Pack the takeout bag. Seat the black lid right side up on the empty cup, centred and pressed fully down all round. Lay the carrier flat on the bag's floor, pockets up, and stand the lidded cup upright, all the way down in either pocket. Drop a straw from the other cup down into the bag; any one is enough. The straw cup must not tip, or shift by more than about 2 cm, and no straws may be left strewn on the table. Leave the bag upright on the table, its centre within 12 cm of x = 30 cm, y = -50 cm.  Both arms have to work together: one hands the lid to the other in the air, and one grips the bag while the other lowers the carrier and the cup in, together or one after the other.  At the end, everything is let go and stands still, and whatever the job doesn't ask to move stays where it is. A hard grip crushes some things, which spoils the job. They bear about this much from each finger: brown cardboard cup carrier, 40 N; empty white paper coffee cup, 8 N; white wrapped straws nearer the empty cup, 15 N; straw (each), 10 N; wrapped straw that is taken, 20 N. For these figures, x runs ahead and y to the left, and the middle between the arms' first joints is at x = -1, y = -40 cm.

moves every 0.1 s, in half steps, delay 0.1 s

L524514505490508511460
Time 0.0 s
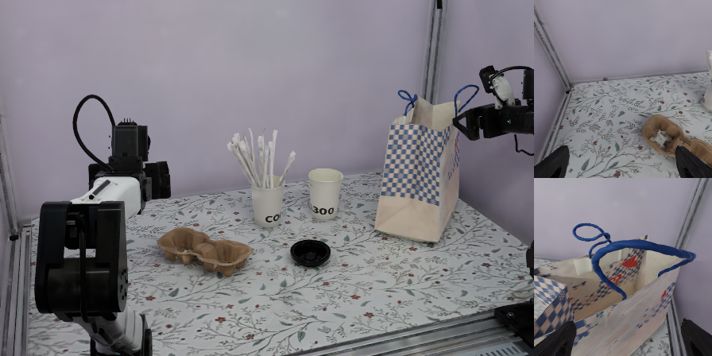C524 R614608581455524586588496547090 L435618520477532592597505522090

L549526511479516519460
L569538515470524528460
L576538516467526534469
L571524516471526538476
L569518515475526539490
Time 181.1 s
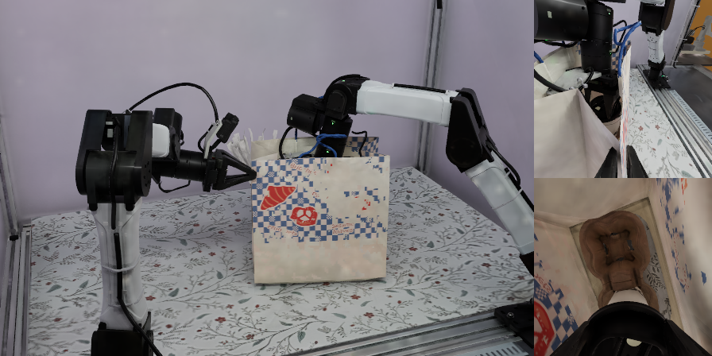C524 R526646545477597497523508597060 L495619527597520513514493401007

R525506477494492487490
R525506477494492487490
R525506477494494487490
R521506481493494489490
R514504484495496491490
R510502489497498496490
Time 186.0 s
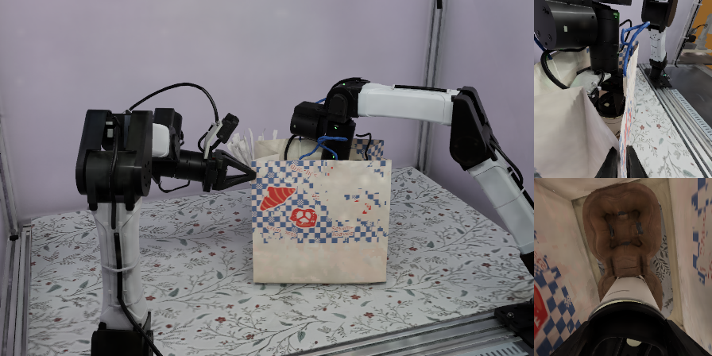C524 R531648541484599494520510597060 L495620528597521513515493401007

R496512503
R496512503
R496512503
R496512503
R497510504
R498510502
R500510502
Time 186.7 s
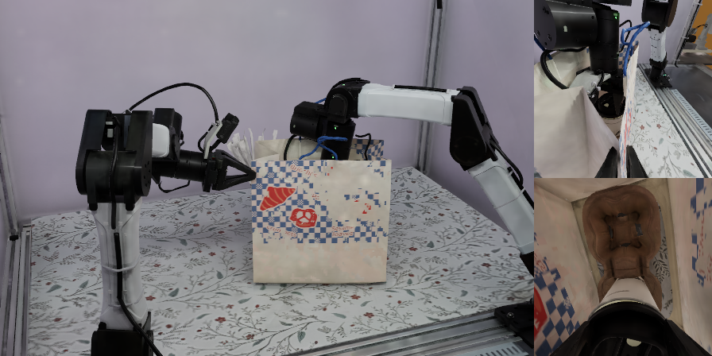C524 R531649542484599494520509597060 L495620528597521514515493401007

R500510502
R500510500
R500506502
R500506502
R500506502
R500506502
R500504502
R500504502
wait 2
R500504502
R502506502500500498490
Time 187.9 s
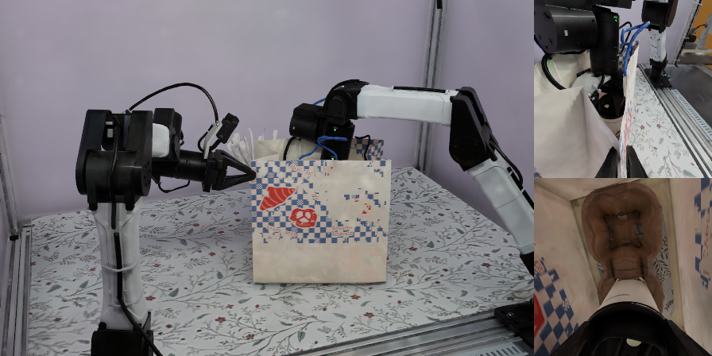C524 R531650541484599494520509597060 L495620528597521514515493401007

R502510502
R504512503501500496490
R504514503
R506516503501500494490
R506518503501500492490
R508520503501500492490
R510520503501500490490
R512522504499500490490
R512520500499500490490
R513520496497500490490
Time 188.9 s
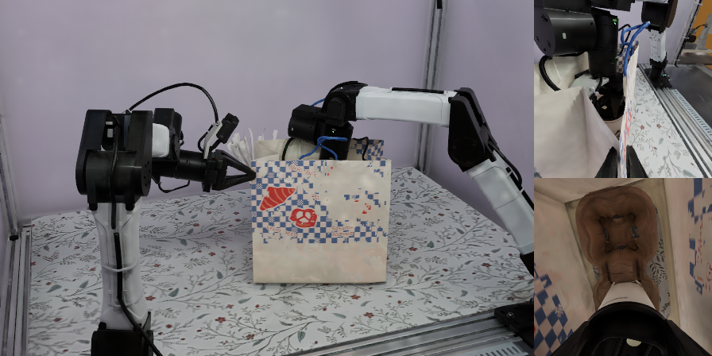C524 R530650543484599496520507598060 L495620528597521514515493401007

R513520496495500491490
R513520496495500491490
R513520496495500489490
R513520496495500489490
R513520496495500489490
R513520496495500491490
R513518496497500492490
R513520496497500492490
R513520496497500492490
R515520496495500491490
R517524494495500489490
R517528494496500487490
R519530494496500487490
R519534494496500485490
R519538494494500485490
R521542495494500483490
R521542495494500483490
R521542495494500483490
R521542495494500483490
R521542495494500483490
R521542495494500483490
R521542495494500483490
R517534494496500485490
R515528496495500489490
R512522498497500492490
R508516497497500494490
R506510497499500496490
R504504499498500498490
R504498499
R502492498500500500490
R502488498
R502484500
R502480498
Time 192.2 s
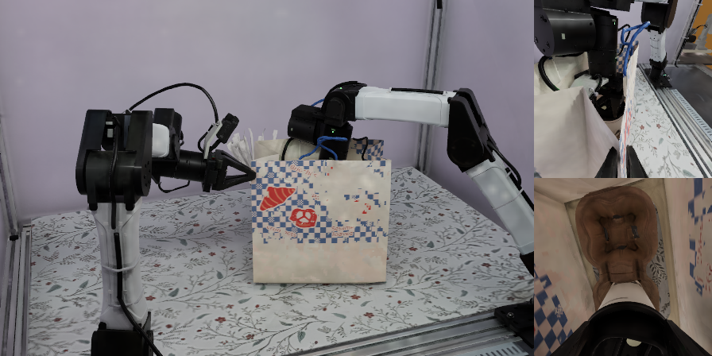C524 R530651543485599496520507598060 L495620528597521514515493401007

R500474500
R500476500
R502476500
R504478499
R504478499
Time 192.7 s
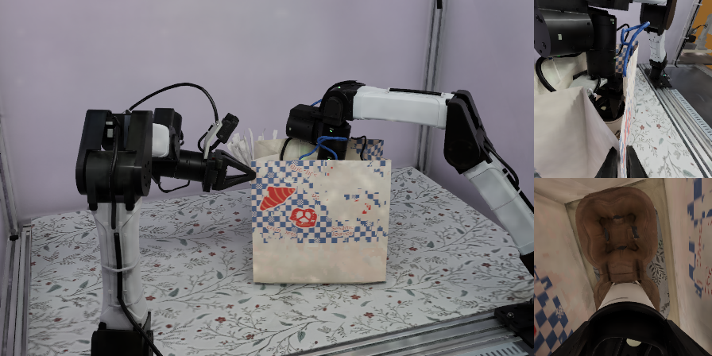C524 R530650543485599496520507598060 L495620528597521513515493401007

R502478498
R502476498
R502478498
R502480500
R502488498
R502488500
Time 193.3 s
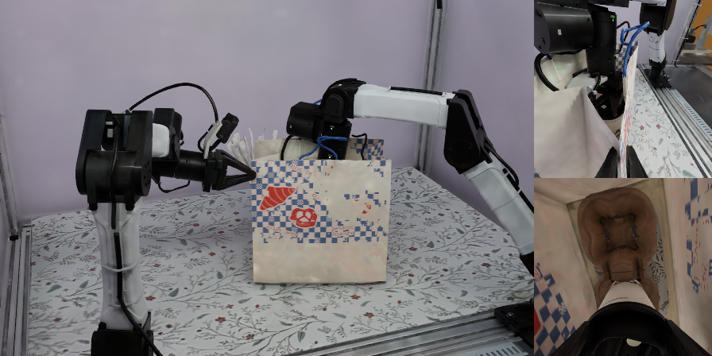C524 R530649543486599495520507598060 L495620528597521513515493401007

R500488500
R500488500
R500488500
R500488500
R500490500
R500490500
R500492500
R500496500
hold
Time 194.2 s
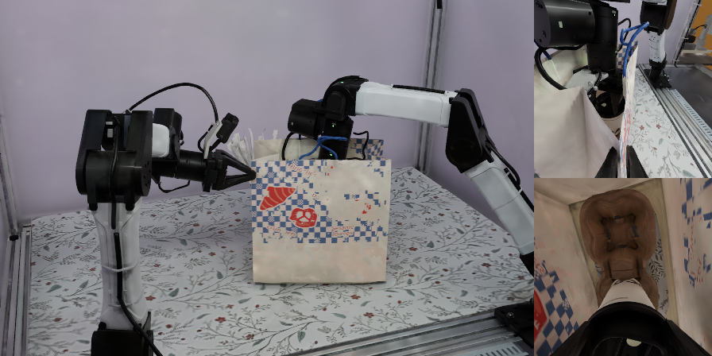C524 R530647543484599496520507598060 L495620528597521513515493401007

R500504500
R500506500
R500506500
R500506500
R500506500
R500506500
R504508503500498500490
R509510507502496500490
R513514508502492500490
R513510510504488503490
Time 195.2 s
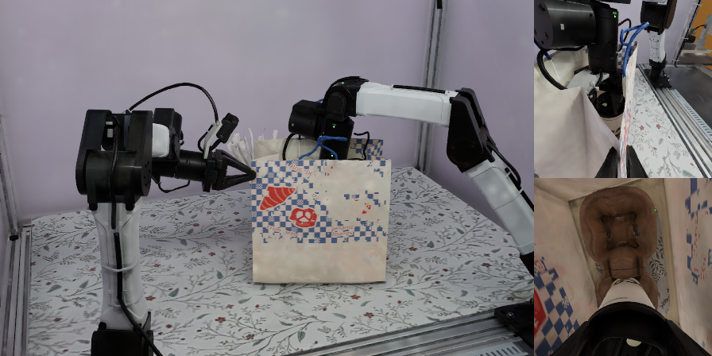C524 R531648542486599495519507598060 L495620528597521513515493401007

R507504511505486505490
R506502513507488507490
R504506515505490507490
R502510514505492505490
R496510516505496505490
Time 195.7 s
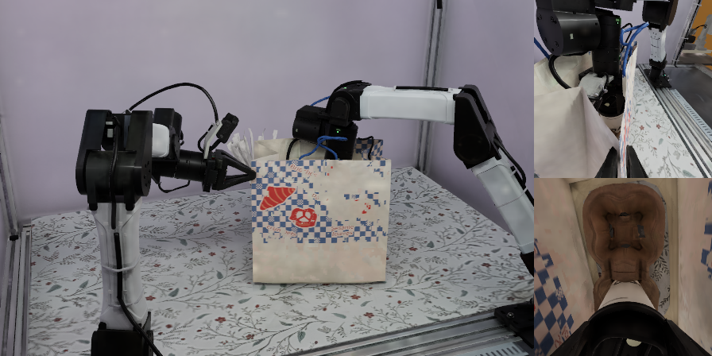C524 R533650541487599495512506599060 L495620528597521513515493401007

R496514514503498504490
R496518514
R496522514
R494520513
R494520515
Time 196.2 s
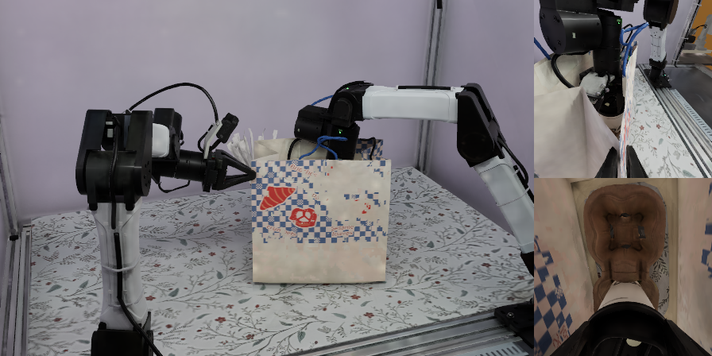C524 R534650541485599496510506599060 L495620528597521513515493401007

R494520515
R494520515
R494520513
R494520513
R500500500
hold
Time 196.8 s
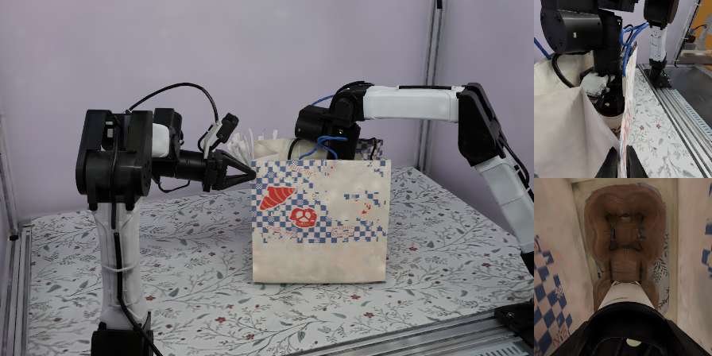C524 R534650541485599496510505599059 L495620528597521513515493401007

hold
hold
R500502500500500500514
R500502500500500500509
R500500500500500500507
R503500496
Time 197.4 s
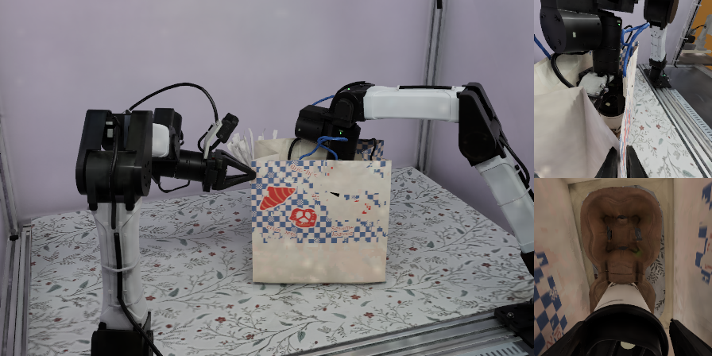C524 R533651542484599498510504599069 L495620528597521513515493401007

R503500496
R503500496
R503500496
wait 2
R500492498
R496484497498500502500
R494476499
R488468500497502506500
R486464502497504508500
R488472502495506507500
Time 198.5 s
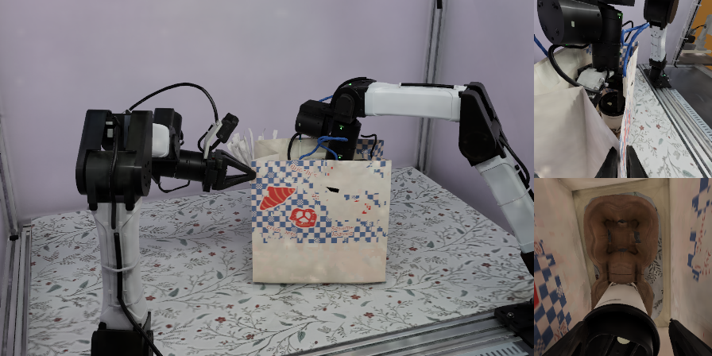C524 R533647543482598498510503599069 L495620528597521513515493401007

R492484501493506505500
R494490499494506503500
R494494499494506501500
R494496499496504501500
R494496499496504501500
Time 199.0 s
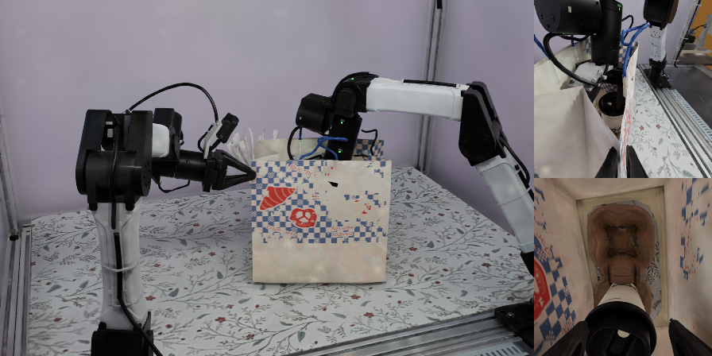C524 R532645543480598498511504599069 L495620528597521513515493401007

R494500499496504501500
R494500499
R496502497
R498504498
R498504498
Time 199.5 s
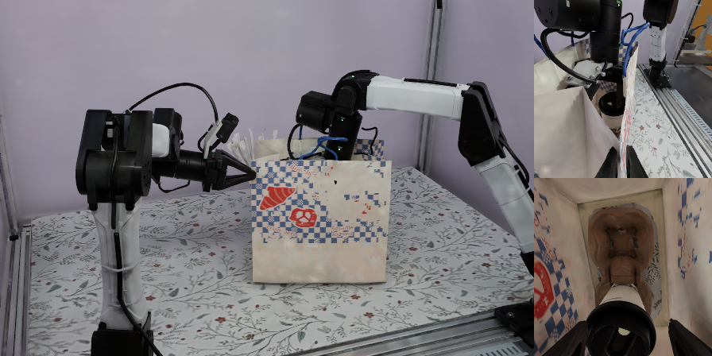C524 R532644543479598498512505599068 L495620528597521513515493401007

R498504498
R498504500
hold
hold
R500502500500500500491
R500502500500500500491
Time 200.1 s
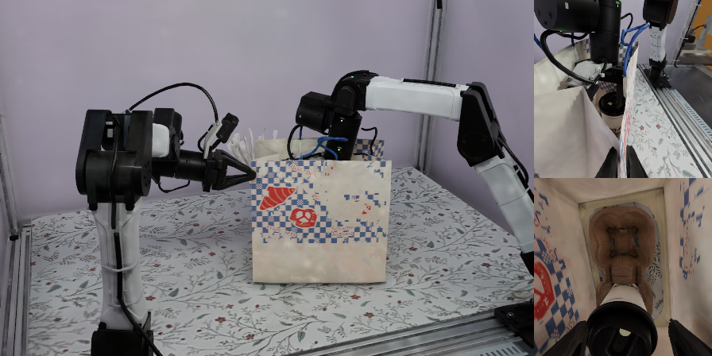C524 R531644543479598497513506599067 L495620528597521513515493401007

R500502500500498500482
R500500502502498500482
R502500502502498500482
R500500500500500500482
R500500500500500500483
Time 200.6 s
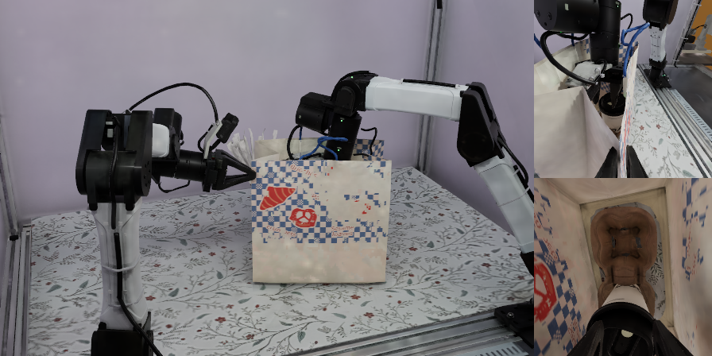C524 R531644542479598496513507599041 L495620528597521513515493401007

R500500500500500500489
hold
hold
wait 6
R497494504501498510500
R497488510501498522500
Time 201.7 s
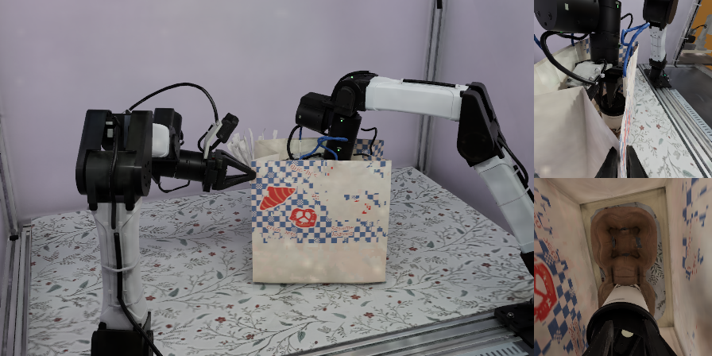C524 R531644542479598496513507599024 L495620528597521513515493401007

R494480513502500531500
R488456517505502539500
R481434518509506540500
R478434515507510535500
R476440511504514533500
